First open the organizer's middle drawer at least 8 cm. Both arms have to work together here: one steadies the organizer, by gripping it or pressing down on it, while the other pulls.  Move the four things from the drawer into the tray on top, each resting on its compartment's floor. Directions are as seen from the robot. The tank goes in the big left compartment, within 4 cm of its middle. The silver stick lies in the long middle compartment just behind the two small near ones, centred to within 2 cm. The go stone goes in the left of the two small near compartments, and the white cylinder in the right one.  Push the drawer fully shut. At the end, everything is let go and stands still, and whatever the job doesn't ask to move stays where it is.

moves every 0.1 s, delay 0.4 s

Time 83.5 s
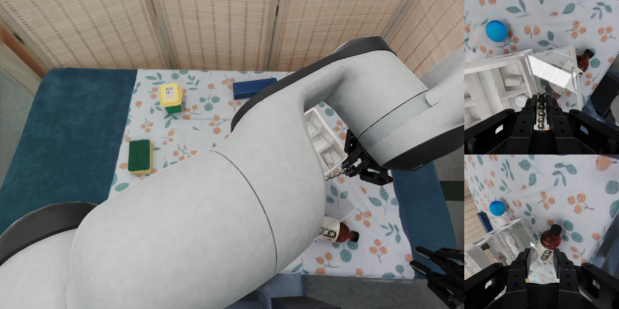C567 R602672255451566556499564423030e552554176 L560644301490599501537505407011e466566236

L492499528499494494490
L493502529499494494490
L495503527498495494490
L498503522498496494490
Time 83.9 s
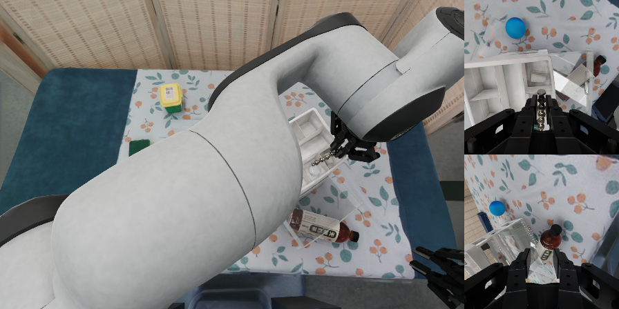C567 R602672255451566556499564423030e552554176 L555642311492600500546504411011e464566239

L500508517498497494490
L502513512498499495490
L503511506498500495490
L504512503498500496490
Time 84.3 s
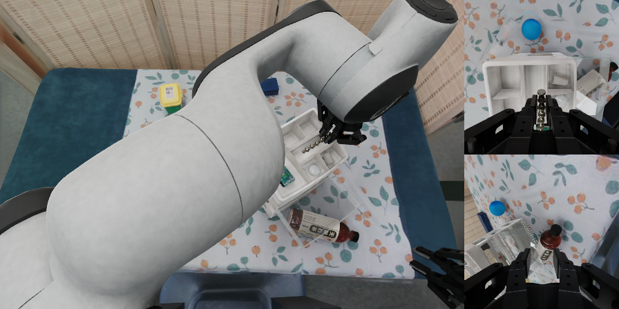C567 R602672255451566556499564423030e552554176 L551642320494600501552504415011e463567241

L503511501499500496490
L502510500499500496490
L502509500499500496490
L500509499499500496490
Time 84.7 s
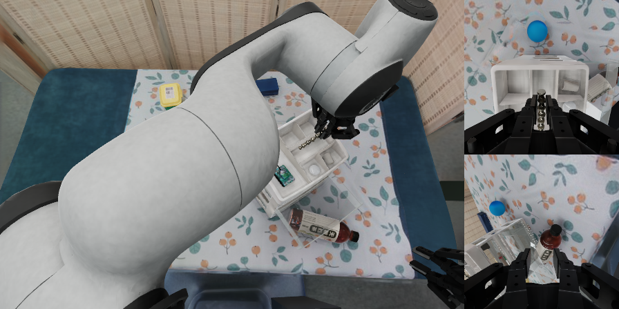C567 R602672255451566556499564423030e552554176 L550646324495600500554503416011e464569243

L500510499499500496490
L499510498499500496490
L499509498499500497490
L498506498499500497490
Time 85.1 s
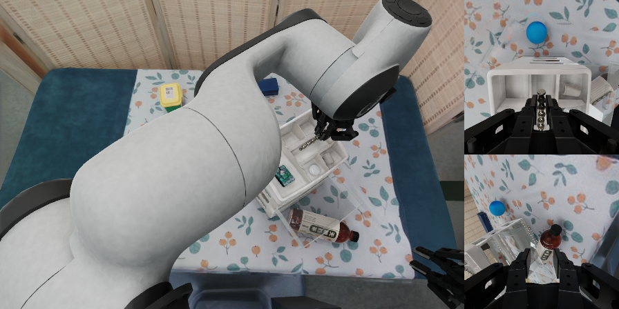C567 R602672255451566556499564423030e552554176 L551649324496600500554502416011e464570244

L499504498499500497490
L499502499499500496490
L499501499499500496490
L499501499499500496490
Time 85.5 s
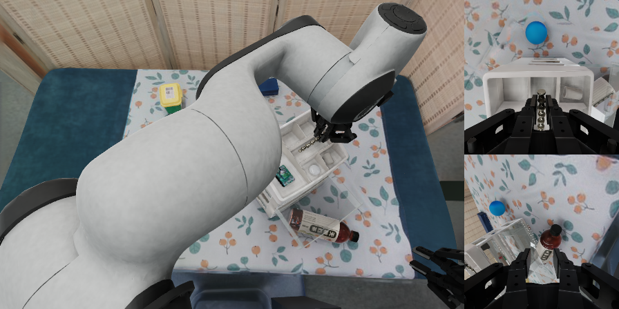C567 R602672255451566556499564423030e552554176 L551651324496600500554502416011e465570245

L498501498499500497490
L497500498
L497499497
L497497497
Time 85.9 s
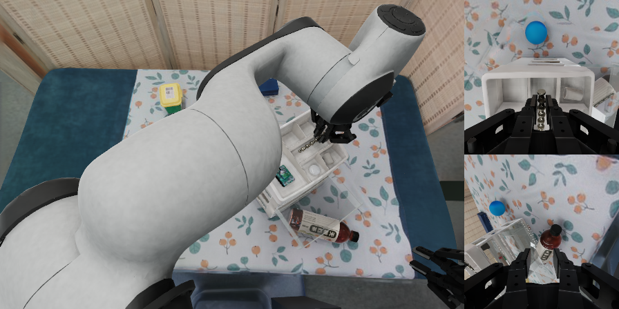C567 R602672255451566556499564423030e552554176 L551652324496600500554502416011e465570245

L497495497
L498495497
L499496498
L499499498
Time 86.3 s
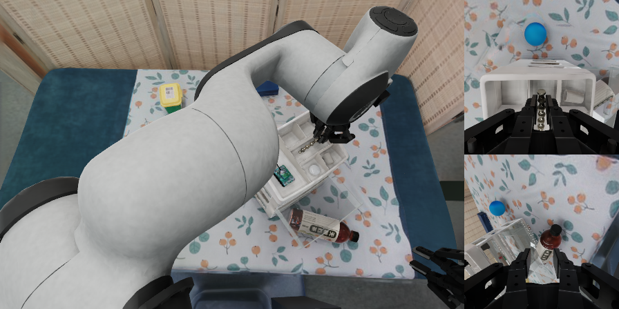C567 R602672255451566556499564423030e552554176 L551653325499600499555500416011e464570245

hold
L501502500
L501502500
L502501501
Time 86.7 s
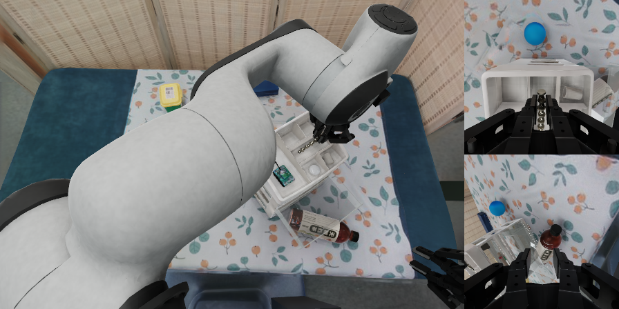C567 R602672255451566556499564423030e552554176 L550652324499600500554500416011e463569244

L502500501
L502500501
L502500501
L501500501
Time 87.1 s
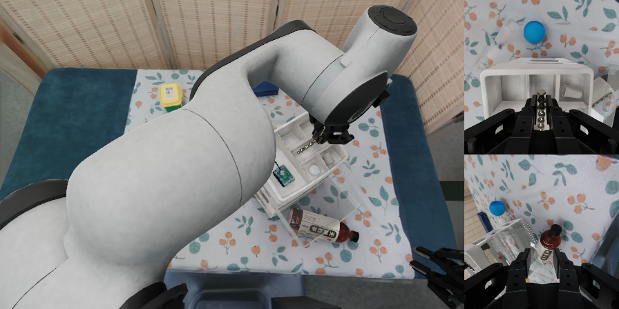C567 R602672255451566556499564423030e552554176 L550652324499600499554500416011e463569244

L501501502
L501501502
L501501502
L502501501
L502501501
L502505501
L502509502
R496502503500497500478 L502513502
R493505505500495501478 L501516502
R486509511501490501479 L501513501
R481514514502485502495 L500509500
R475520519502480503500 L499504500
R472527520502476503500 L499502500
R471532520500473503500 L499501500500500500514
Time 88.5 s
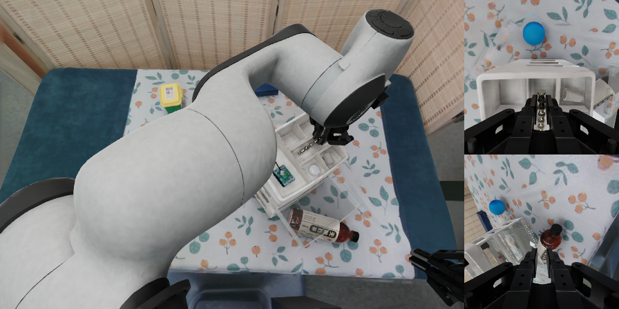C567 R601672256450566555501564424011e553554176 L551654324499600499554500416011e464569245

R473535519499471503500
R486530510497478502500 L499501500
R489530509497479501500 L498501500500500500496
R490528509498479500500 L498502500500500500490
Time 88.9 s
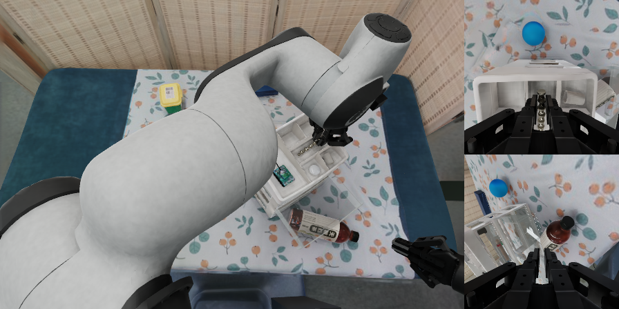C567 R592674264439562550511569429008e560553181 L551656324499600499554500416011e464570245

R488525512500480501500 L498502500500500500491
R487525514500481501500
R487523515499484500500
R488521515499488500500
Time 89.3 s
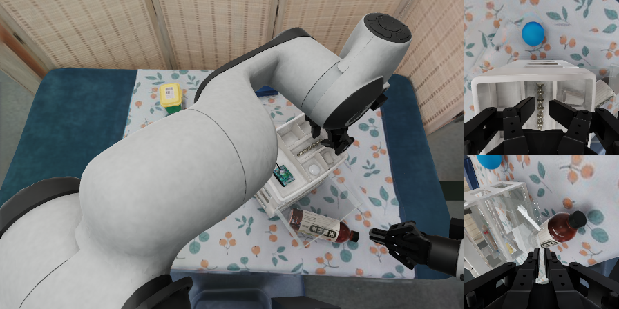C567 R584680270428560536525570433008e569550200 L551656324499600499554499416020e464570245

R489517516499492500500 L500489499
R489513517500494501500 L500479500
R488511521501496501500 L499468499
R487510524502497502500 L499458499
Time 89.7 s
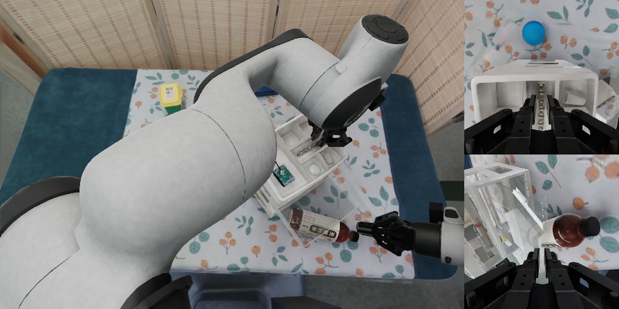C567 R578684275423558526534572439008e569550217 L551656324499600499554499416015e464570245

R484511529503497502500 L494455495
R482512532504496502500 L491455491
R483514531504496502500 L481461483
R484515529503496502500 L472467477
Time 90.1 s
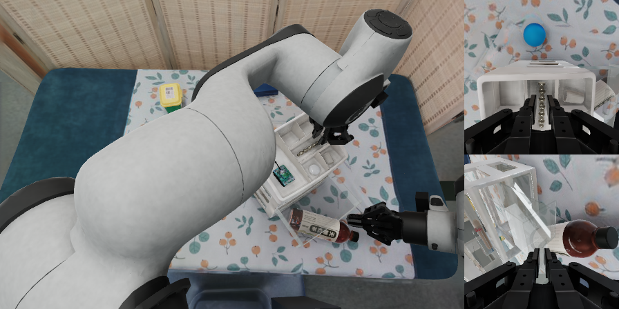C567 R573685280422557524535572440008e568551224 L551653325500600500554500416015e463569244

R487515525502496502500 L466475474
R489515522502496501500 L459480469499500501540
R490515520502496501500 L458484468499500502540
R491515518502497501500 L461486469499500501540
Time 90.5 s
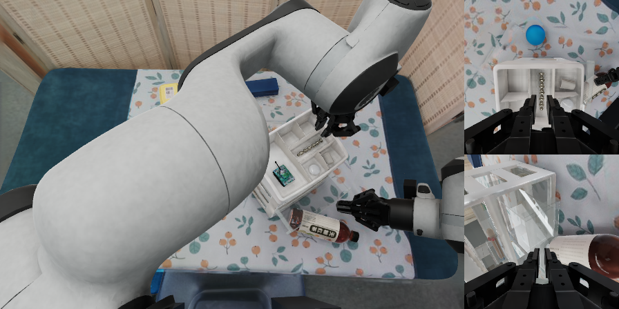C567 R568685289420554527533576444008e566552229 L549641323500600500554500416015e461566241

R493515515502497501500 L467488473500500500540
R494515512501497500500 L473490477500499500540
R496515510501497500500 L477492481500499500533
R496514509 L481494484500500500521
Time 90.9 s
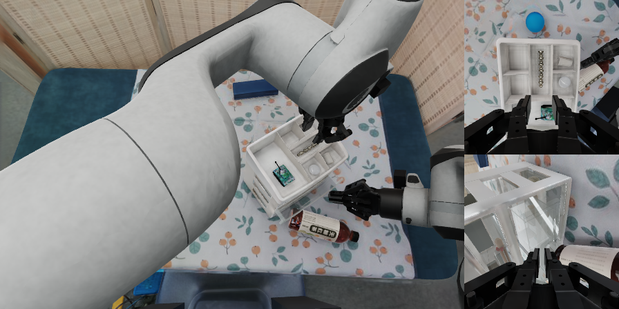C567 R564685296419552527532578445008e564553234 L540635317499600499553500416035e454559234

R497514508 L485495487500500499509
R496514509 L490496491
R495514510 L493496493
R496515509 L496496495
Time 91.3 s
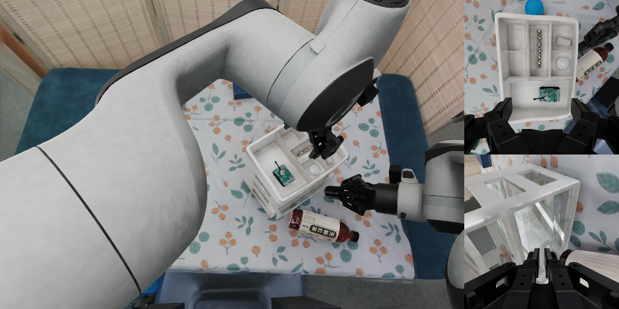C567 R562685299419551527531578446008e563554236 L532632311498600499554500416080e449554227

R495515510 L497497496
R495515510 L498497497
R496515509 L498497497
R497515507 L497496497
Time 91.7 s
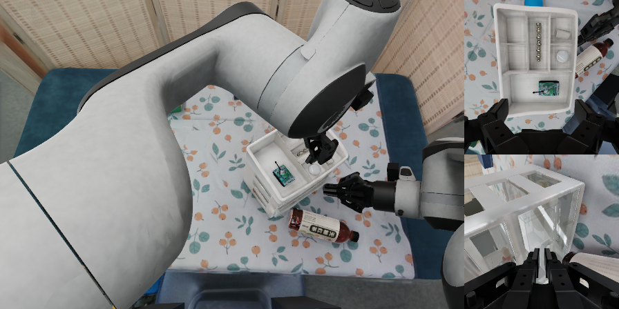C567 R561685301419551528531579447008e563554237 L530632309499600499554500416085e447553225

R498515505 L498497498
R499515504 L498498498
R499515503
R499515502
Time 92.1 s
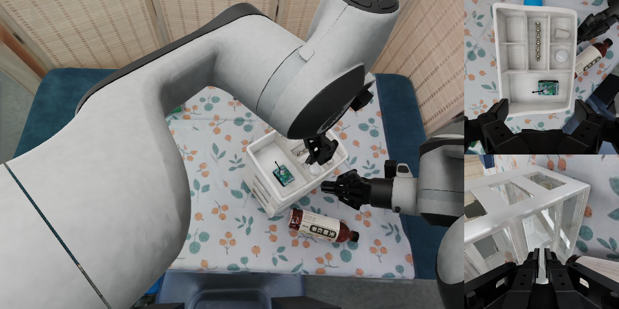C567 R560685302418551527532579447008e562554238 L530632309499600499554500416085e447553224

R500514500
R499511499
R499507498
R500502498
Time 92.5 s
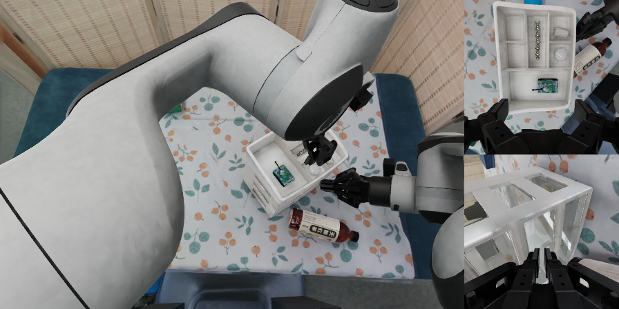C567 R559686304418551527532579448008e562555240 L529631308499600499554500416085e446552223

R501498498
R501496499
R501495499
R501495499
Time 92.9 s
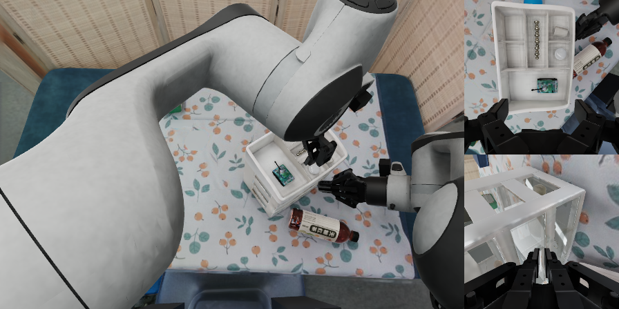C567 R559690304418552525533578447008e561557245 L529631308499600499554500416085e446552223

R501495499
R501495499
R501495499
R500495499
R500495499
R499496498
R499498497
R499499497
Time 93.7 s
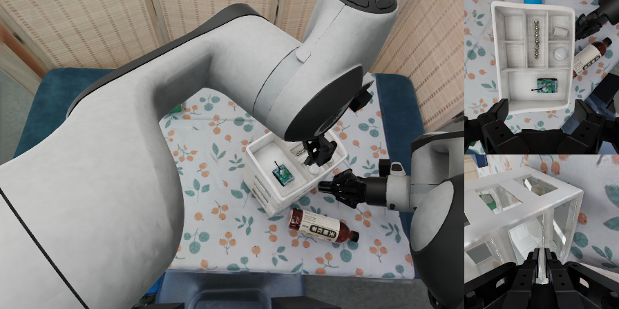C567 R559690304418552525533578447008e561557245 L529631308499600499554500416085e446552223

R499500497
R499501498
R500501498
hold
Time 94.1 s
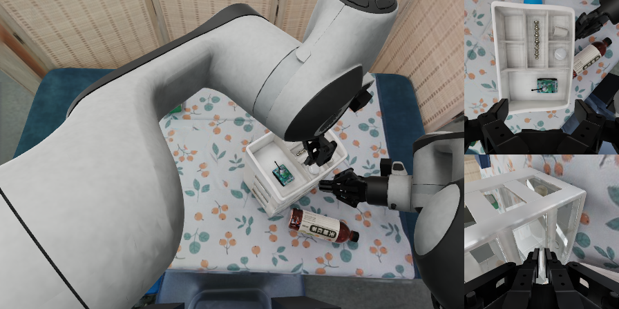C567 R560689304418551526533579448008e561557244 L529631308499600499554500416085e446552223

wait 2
R505496496
R511492492
R521481486
R529472481
R533465478
